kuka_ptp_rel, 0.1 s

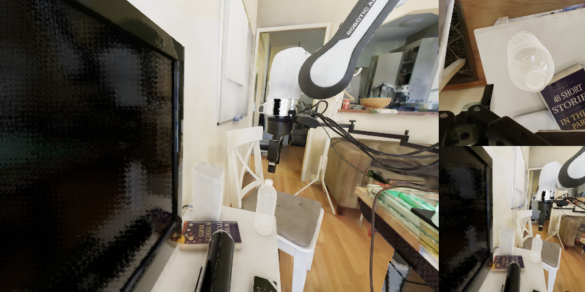R joints -4 5 -8 -147 0 153 2, 444 -93 243, 0 0 -100, 22 98 0, 88. Camera 507 453 445, 21 -94 -25, -97 -23 4

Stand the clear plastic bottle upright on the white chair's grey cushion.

PTP_REL {A1 -0.15, A2 1.78, A3 0.23, A4 0.21, A5 0.47, A6 1.55, A7 -0.34}
